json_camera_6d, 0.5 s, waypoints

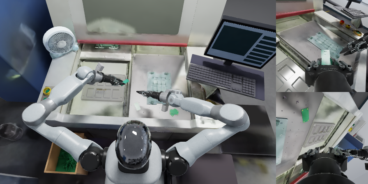R 7 -3 1224, -80 -18 58, -59 5 -80, 35. L -109 -68 1226, 72 14 68, 49 59 -64, 33. Camera 1301, 1 -47 -88
{"right": {"position": [0.007, -0.003, 1.224], "rotation": [-0.115, 0.982, 0.147, -0.594, 0.050, -0.803], "gripper": 0.035}, "left": {"position": [-0.109, -0.068, 1.226], "rotation": [0.486, -0.799, -0.355, 0.492, 0.585, -0.644], "gripper": 0.033}}

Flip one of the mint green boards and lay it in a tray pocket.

{"right": {"position": [0.006, 0.046, 1.250], "rotation": [0.080, 0.986, 0.147, -0.803, 0.152, -0.577], "gripper": 0.044}, "left": {"position": [-0.143, -0.037, 1.295], "rotation": [0.334, -0.913, -0.235, 0.801, 0.406, -0.440], "gripper": 0.000}}
